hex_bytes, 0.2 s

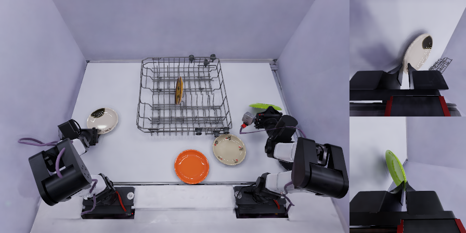R 437 739 474, -4 28 96, 0 -96 28, 5. L -360 837 396, -15 76 64, 5 -64 77, 14. Camera 858, 1 86 50, 100 -1 0

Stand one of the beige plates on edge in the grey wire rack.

800800800800800800FFF8048167FE800800800FFF
